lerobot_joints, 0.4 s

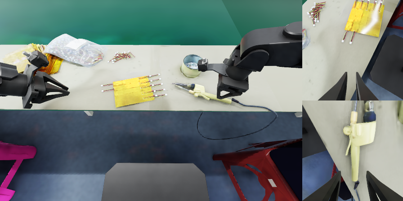R joints -84 50 108 -111 -76 8 70, 471 -206 55, -1 1 -100, 95 -32 -1, 43. L joints 81 -82 -108 111 64 -26 -22, 448 293 85, 34 -56 -76, -88 -48 -3, 15. Torso joints 120. Base. Camera 217 26 426, 50 0 -86, 1 -100 0
{"right_j1.pos": -84.4, "right_j2.pos": 50.0, "right_j3.pos": 107.5, "right_j4.pos": -110.8, "right_j5.pos": -76.2, "right_j6.pos": 7.9, "right_j7.pos": 70.4, "right_grip.pos": 43, "left_j1.pos": 81.5, "left_j2.pos": -81.9, "left_j3.pos": -107.5, "left_j4.pos": 111.2, "left_j5.pos": 64.3, "left_j6.pos": -25.8, "left_j7.pos": -21.7, "left_grip.pos": 15, "t1.pos": 120.0, "forward.pos": 0.0, "left.pos": 0.0, "turn_left.pos": 0.0}

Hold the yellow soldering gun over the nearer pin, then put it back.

{"right_j1.pos": -85.2, "right_j2.pos": 49.4, "right_j3.pos": 110.5, "right_j4.pos": -110.5, "right_j5.pos": -76.2, "right_j6.pos": 7.4, "right_j7.pos": 68.5, "right_grip.pos": 44, "left_j1.pos": 80.0, "left_j2.pos": -84.8, "left_j3.pos": -107.7, "left_j4.pos": 111.2, "left_j5.pos": 62.9, "left_j6.pos": -26.5, "left_j7.pos": -15.0, "left_grip.pos": 14, "t1.pos": 120.0, "forward.pos": 0.0, "left.pos": 0.0, "turn_left.pos": 0.0}
